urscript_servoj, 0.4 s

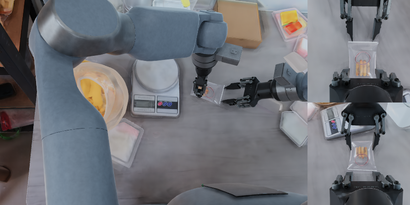R joints -136 -27 66 106 62 -8 -19, 413 -182 24, 21 54 -82, 93 -36 0, 47. L joints 148 82 -91 -77 -47 31 45, 442 -109 16, -9 -23 -97, -93 36 0, 61. Camera 99 183 857, 33 -14 -93, -6 -99 13
servoj([-2.3740, -0.4777, 1.1605, 1.8508, 1.0808, -0.1408, -0.3253]) # right
rq_move(138) # right
servoj([2.5748, 1.4335, -1.5907, -1.3472, -0.8262, 0.5394, 0.7896]) # left
rq_move(104) # left

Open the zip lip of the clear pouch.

servoj([-2.3243, -0.4995, 1.1813, 1.8876, 1.1289, -0.2285, -0.3217]) # right
rq_move(146) # right
servoj([2.5757, 1.4334, -1.5900, -1.3471, -0.8262, 0.5418, 0.7905]) # left
rq_move(205) # left
